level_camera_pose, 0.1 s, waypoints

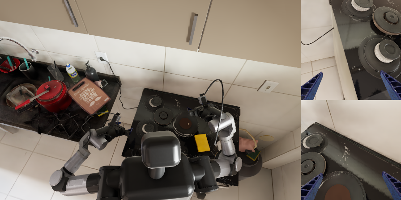R 278 1076 608, -31 58 75, 93 3 36, 103. L -194 1177 508, 48 64 60, 85 -18 -49, 103. Camera 1251, -2 85 52, 100 2 0
R570769402469558575593503536103 L451794377548564560585482451103

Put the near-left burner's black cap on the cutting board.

L471794376551564558581486444103
